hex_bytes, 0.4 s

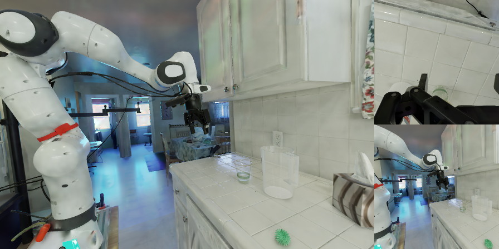R 50 93 657, 16 99 4, -58 6 81, 87. Camera 388, 0 7 100, 100 7 0

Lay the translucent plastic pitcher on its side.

61D6BC91093B710B19630
